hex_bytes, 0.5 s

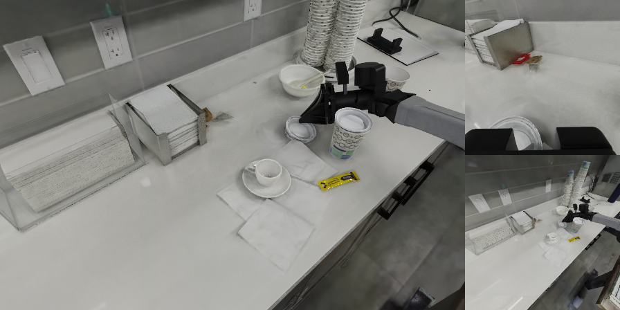R 219 564 662, -95 27 15, 20 16 97, 10. Camera 592, 1 74 68, 100 -2 0

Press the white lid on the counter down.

7FF7F380F800800800B64
